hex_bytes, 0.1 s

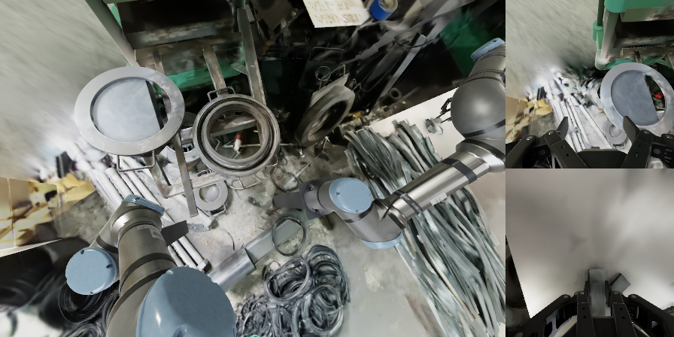R 1080 732 433, -12 96 -26, 42 -19 -89, 29. L -507 354 173, -10 90 43, 97 -1 26, 88. Camera 759, 12 97 20, 99 -12 0

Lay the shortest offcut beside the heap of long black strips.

7E781379A800800800FF0800800800800800800000
